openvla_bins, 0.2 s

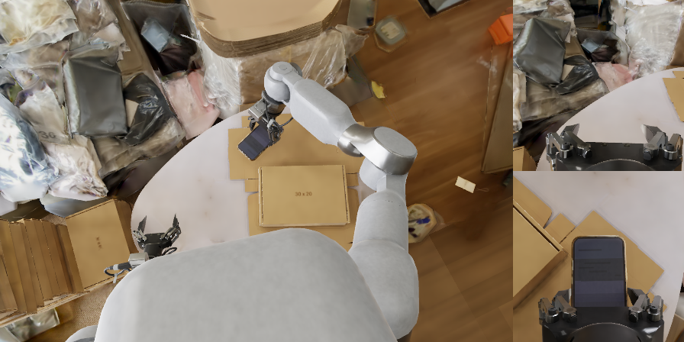R 14 -114 1171, -18 43 88, -72 -67 18, 81. L -292 137 1029, -6 -62 78, 100 -9 1, 88. Camera 1196, 0 -26 -97

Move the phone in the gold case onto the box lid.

128 127 127 128 128 128 202 128 128 128 128 128 128 255
